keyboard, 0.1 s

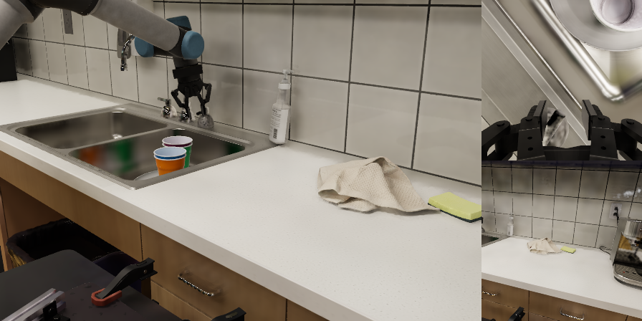R -146 364 1619, 17 99 2, -98 17 -13, 34. Camera 429, 0 31 95, 100 0 0

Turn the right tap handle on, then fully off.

> x1
